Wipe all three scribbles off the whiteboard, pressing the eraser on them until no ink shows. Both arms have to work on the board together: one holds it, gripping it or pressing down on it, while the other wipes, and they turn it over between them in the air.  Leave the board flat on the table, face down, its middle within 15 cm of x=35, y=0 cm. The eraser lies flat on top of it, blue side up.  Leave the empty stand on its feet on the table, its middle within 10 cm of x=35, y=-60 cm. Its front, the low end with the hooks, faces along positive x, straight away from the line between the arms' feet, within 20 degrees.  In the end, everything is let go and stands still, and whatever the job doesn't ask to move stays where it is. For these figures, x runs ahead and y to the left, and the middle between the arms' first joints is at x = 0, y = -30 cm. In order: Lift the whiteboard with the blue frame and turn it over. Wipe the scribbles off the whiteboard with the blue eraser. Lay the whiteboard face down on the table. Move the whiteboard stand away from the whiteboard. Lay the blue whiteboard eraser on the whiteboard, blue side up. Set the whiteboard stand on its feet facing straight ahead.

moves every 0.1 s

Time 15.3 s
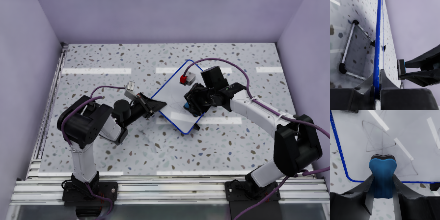C560 R527716372447577535559504580028 L500718382573508567529406480003

R485501525510506507490
R489502519508504505490
R491504515506503504490
R492503514506502504490
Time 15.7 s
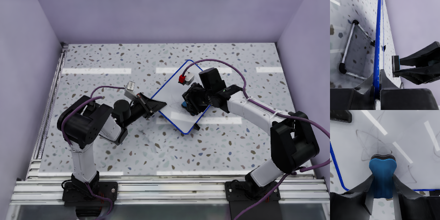C560 R525719375447576538561503579028 L500718381573508567529406480003

R493503513506502504490
R494504511506502504490
R494503511506502503490
R494502512506502504490
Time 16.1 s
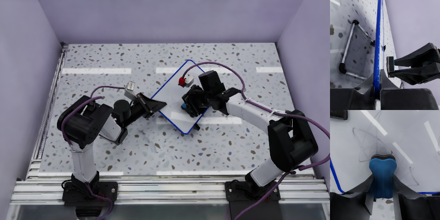C560 R525722375447575538561503579028 L500718381573508567529406480003

R493501513506502504490
R493499512506502504490
R494496511505502503490
R494494511505502503490
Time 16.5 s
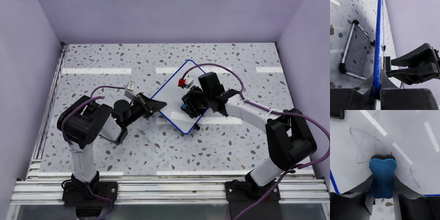C560 R525724375446575539561503579028 L500718381573508567529406480003

R494493511505502503490
R494493511505502503490
R494493511505502503490
R494492511506502503490
R495493510505502503490
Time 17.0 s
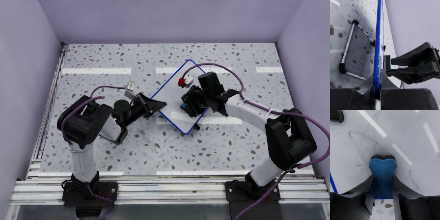C560 R524723376446574540562502579028 L500718381573508567529406480003

R496494508504501503490
R497496505503501502490
R498497504
R498497503
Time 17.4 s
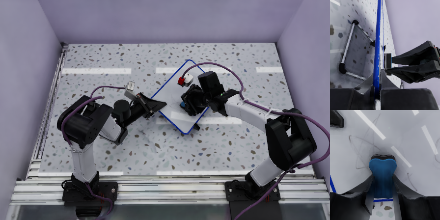C560 R524723377445573542562502578028 L500718381573508567529406480003

R499498503
R499498503
R499498502
R499498502
R499498503
R499498502
R499498502
R499498502
R499498503
R499498503
R499498502
R499498502
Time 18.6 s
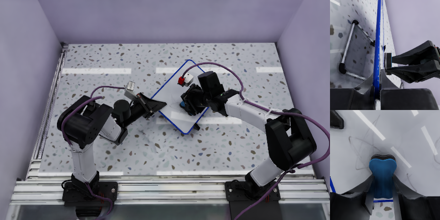C560 R524723377445572542562502578028 L500718381573508567529406480003

R499499502
R499499501
R493501495
R487504489500502501490
R476506484500504501490
R469505483500505502490
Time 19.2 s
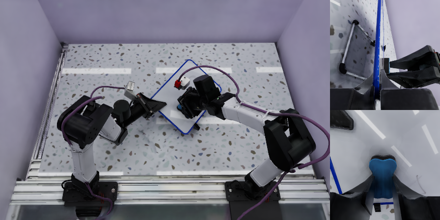C560 R520724375446572543563501577028 L500718382573508568529407480003

R473500501500505502490
R479498517498503502490
R494498534497503501490
R503498543497502500490 L503501497
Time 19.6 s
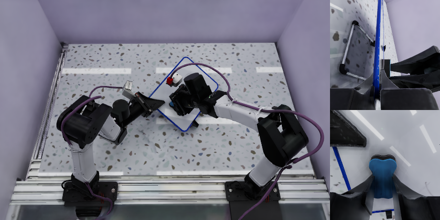C560 R512722379445570545565502576028 L498718384570508571531407479003

R517501543 L506501493498504499498
R527504542 L507501492498505499498
R534506539499499497490 L508501491498505499498
R536506536499498497490 L508501491498506499498
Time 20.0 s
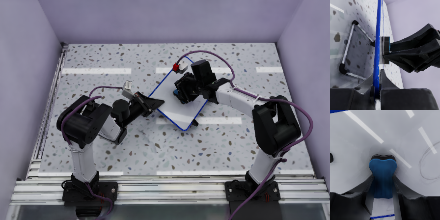C560 R518721392445570546567504574028 L498718384569508572531407480003

R536506535499497497490 L508501491498506499498
R535506535499497497490 L508501491498506499498
R533504534499496497490 L508501491499506499498
R532504534499496498490 L508500491499506499498
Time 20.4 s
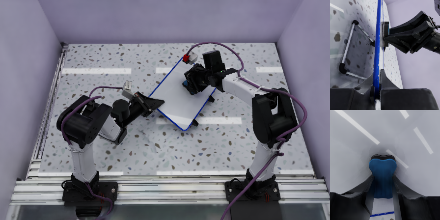C560 R528722404446570547568503573028 L498718384569508572531407481003

R534505529498496498490 L508500491499506500498
R537506524498496499490 L508500491499506500498
R529508500498496499490 L508500491499506500498
R519510478498496499490 L508500491499506500498
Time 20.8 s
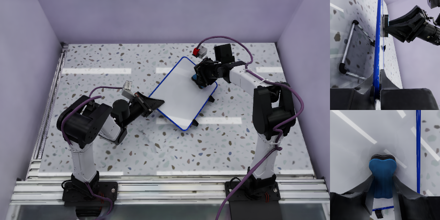C560 R538724412447571547568503573028 L498718384569508572530407481003

R501509460499496499490 L508500491499506500498
R490506450499496499490 L508500491500506500498
R490506448498497499490 L508500492500506500498
R493508449 L507500492500505500498
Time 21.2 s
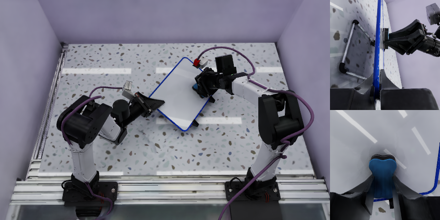C560 R538726399446571546566502575028 L498718384570508571530406481003

R499511450 L507500493500505500498
R502512450 L506500493500504500498
R492509452 L506500494500504500498
R483507452 L506500494500504500498
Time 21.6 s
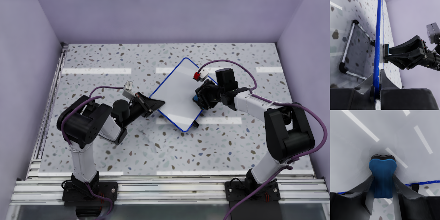C560 R537728386446570546566501575028 L499718383571508570530407481003

R481494453497500500490 L505500495500504500498
R484483453497500500490 L505500495499503500498
R492470454494505499490 L505500495499503500498
R499459457493511497490 L504500496
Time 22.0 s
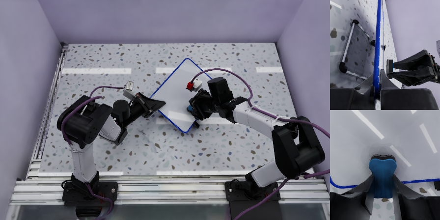C560 R531724372446572544565502576028 L499718382572508569530407480003

R495471460492517495490 L503500497
R488486462490520494490 L502500498
R484500467490521493490 L502500498
R484506469490523493490 L502500498
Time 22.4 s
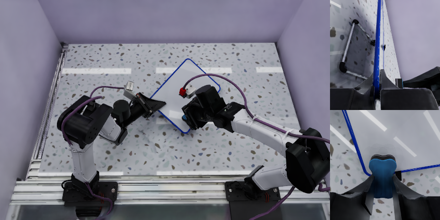C560 R524720359454578543573505569028 L500718382572508569530407480003

R484505474491525493490
R483504478493524493490
R482504477493525493490
R482504476493525493490
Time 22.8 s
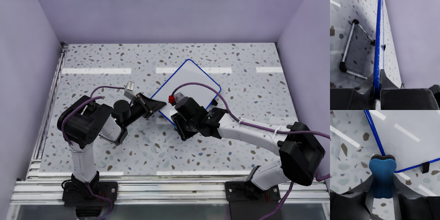C560 R516723349467584543583504555028 L500718382573508568529407480003

R483504477494524493490
R483505475494524492490
R484507475494525492490
R485508475494524492490
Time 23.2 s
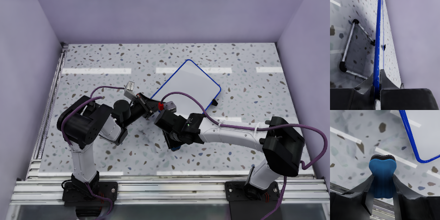C560 R507726339479589541592503540028 L500718382573508568529406480003

R491516481496521493490
R498520489498517494490
R503522495499513494490
R504514500501510496490
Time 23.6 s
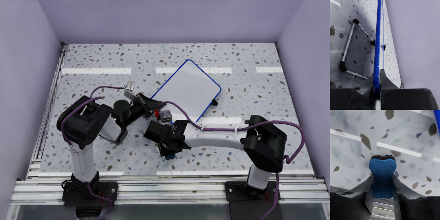C560 R504733334489592538596500527028 L500718382573509568529406480003

R504512502502506497490
R504510504503504498490
R505512504503503498490
R506514504502502497490
